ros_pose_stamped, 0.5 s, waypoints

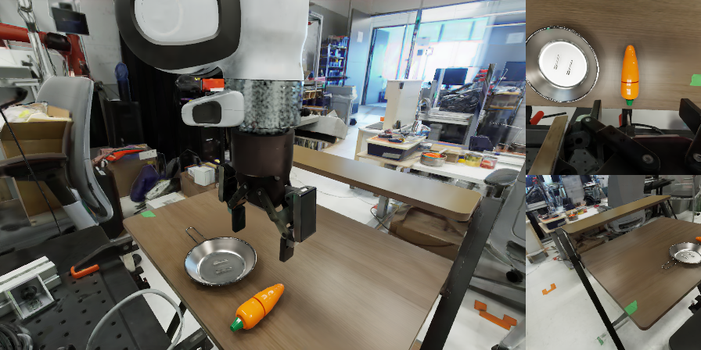R 472 -102 132, 0 0 -100, 11 -99 0, 89. Camera 276 -330 356, 60 70 -37, 76 -65 1
pose: {position: {x: 0.4715, y: -0.1017, z: 0.1320}, orientation: {x: -0.998, y: -0.055, z: 0.001, w: 0.001}}
gripper: {position: 0.0894}

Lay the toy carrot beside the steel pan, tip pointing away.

finished: true
